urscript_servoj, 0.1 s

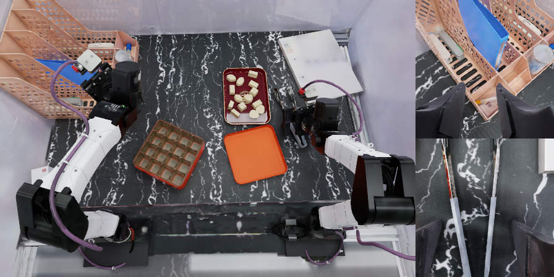R joints -2 92 36 9 -11 -10, 361 -293 19, 68 16 -72, 21 -98 -1, 86. L joints -16 86 64 -14 -62 -35, 399 337 224, 61 74 -28, 78 -63 4, 39. Camera -10 23 894, 34 0 -94, -1 -100 -1
servoj([-0.0333, 1.6098, 0.6367, 0.1570, -0.1864, -0.1660]) # right
rq_move(17) # right
servoj([-0.2775, 1.4984, 1.1252, -0.2524, -1.0769, -0.6025]) # left
rq_move(146) # left

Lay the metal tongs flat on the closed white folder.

rq_move(16) # right
servoj([-0.2773, 1.5038, 1.1263, -0.2578, -1.0776, -0.6034]) # left
rq_move(144) # left
